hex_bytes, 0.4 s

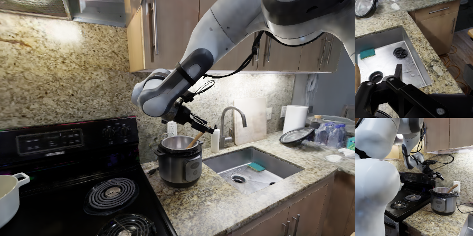R 137 201 650, 88 44 18, 14 11 -98, 85. Camera 537, 0 24 97, 100 1 0

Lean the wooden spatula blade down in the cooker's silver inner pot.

8057FE803800800800010
